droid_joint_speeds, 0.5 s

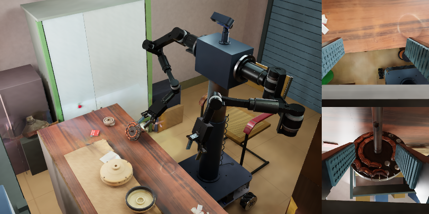R joints -57 43 -112 -39 61 -76, 487 -188 71, 91 15 -39, -15 99 3, 56. L joints -3 27 -105 99 -78 142, 475 321 189, 32 -3 -95, -10 -99 0, 82. Camera 1297 1239 1332, -46 -68 -56, -83 56 0

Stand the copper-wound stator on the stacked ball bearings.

[0.01, 0.03, 0.02, 0.03, 0.00, -0.08, 0.31, 0.00, 0.00, 0.00, 0.00, 0.00, 0.00, 0.00]
